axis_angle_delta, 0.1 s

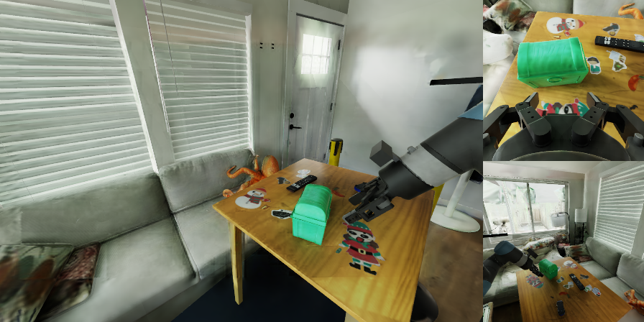R 426 94 71, 58 12 -81, 15 -99 -4, 85. Camera 342 529 356, 69 -63 -36, -69 -72 -5

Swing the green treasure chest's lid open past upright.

position: 0.2 1.6 -3.0; rotation: -0.17 -0.56 0.81 8.1
